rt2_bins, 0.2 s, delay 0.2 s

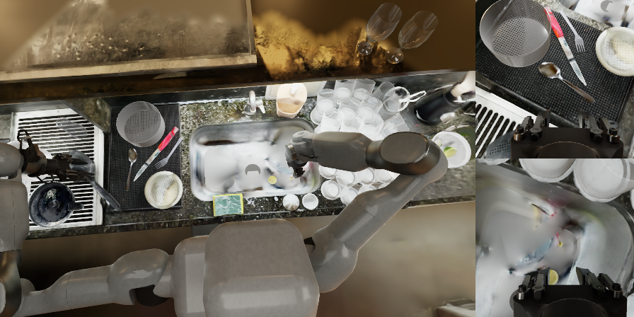R 324 -268 169, -7 -4 -100, -95 -31 8, 44. L 356 521 366, 11 -37 -92, -90 -43 7, 45. Camera 111 -14 1377, 23 -2 -97, -8 -100 0

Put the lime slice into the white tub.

0 128 144 101 133 124 133 128 128 128 128 128 128 128 127
